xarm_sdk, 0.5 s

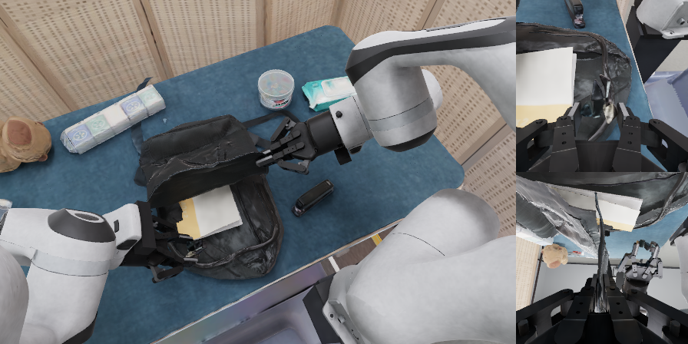R 305 -143 220, 17 89 -42, -99 15 -7, 5. L 219 73 109, -13 -64 -76, -99 8 10, 40. Camera -12 -5 805, 44 -17 -88, -38 -93 -1
right.set_servo_cartesian([304.5, -142.7, 220.2, -170.6, 64.5, -90.3])
right.set_gripper_position(53)
left.set_servo_cartesian([219.4, 73.2, 109.2, 172.7, -40.3, -90.0])
left.set_gripper_position(404)

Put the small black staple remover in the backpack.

right.set_servo_cartesian([304.6, -142.7, 220.2, -170.6, 64.5, -90.3])
right.set_gripper_position(0)
left.set_servo_cartesian([216.6, 5.6, 66.8, 180.2, -41.9, -93.2])
left.set_gripper_position(4)
